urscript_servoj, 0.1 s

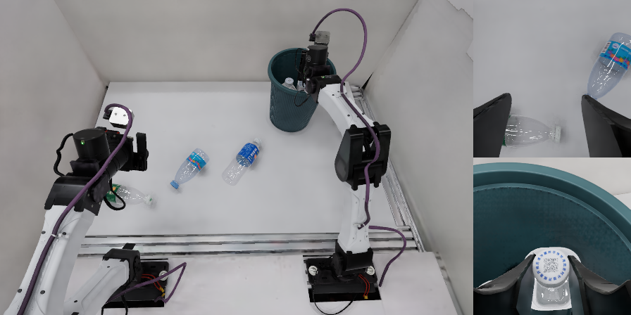R joints 7 129 116 -11 19 5, 639 -271 211, 91 -20 -37, -20 -98 5, 28. L joints -6 51 54 -33 1 5, 288 283 245, 86 -9 -51, -14 -99 -6, 67. Camera -108 11 854, 52 -2 -86, -2 -100 1
servoj([0.1247, 2.2428, 2.0170, -0.1865, 0.3264, 0.0834]) # right
rq_move(178) # right
servoj([-0.0983, 0.8931, 0.9393, -0.5802, 0.0183, 0.0939]) # left
rq_move(75) # left

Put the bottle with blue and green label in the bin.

servoj([0.1248, 2.2549, 2.0137, -0.1842, 0.3249, 0.0863]) # right
rq_move(255) # right
rq_move(76) # left
